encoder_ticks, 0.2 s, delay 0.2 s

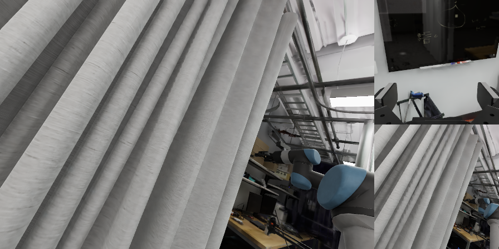R joints -252 -62 54 -156 -49 -11, 528 -658 678, 85 -49 -20, -49 -87 2, 85. Camera 305 380 486, 66 -73 20, -73 -55 41
-819,1338,2658,272,1493,1921,85

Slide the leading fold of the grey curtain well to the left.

-764,1480,2550,67,1510,2047,85
